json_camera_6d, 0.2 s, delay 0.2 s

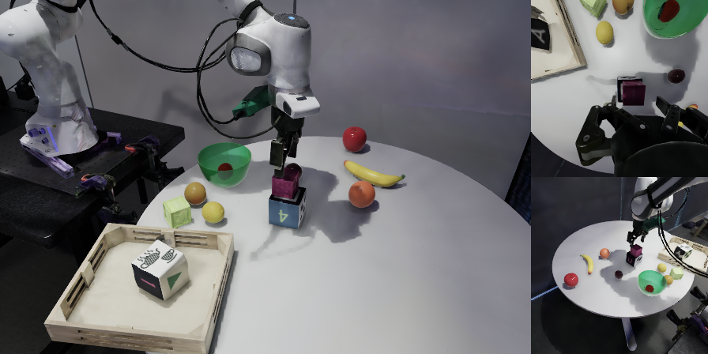R 48 -25 1034, -2 82 57, 37 -53 77, 88. Camera 721, 0 -82 -57
{"arm": {"position": [0.048, -0.025, 1.034], "rotation": [-0.930, -0.223, 0.292, 0.367, -0.529, 0.765], "gripper": 0.088}}

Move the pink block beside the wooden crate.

{"arm": {"position": [0.051, 0.013, 1.057], "rotation": [-0.936, -0.203, 0.286, 0.351, -0.530, 0.772], "gripper": 0.088}}
